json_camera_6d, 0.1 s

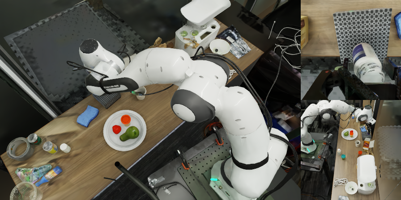R -258 -80 1099, -9 36 93, -76 58 -30, 62. Camera 1046, -1 -46 -89
{"arm": {"position": [-0.258, -0.080, 1.099], "rotation": [0.648, 0.730, -0.216, -0.756, 0.583, -0.296], "gripper": 0.062}}

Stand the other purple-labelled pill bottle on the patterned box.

{"arm": {"position": [-0.256, -0.081, 1.091], "rotation": [0.653, 0.726, -0.215, -0.751, 0.586, -0.305], "gripper": 0.083}}
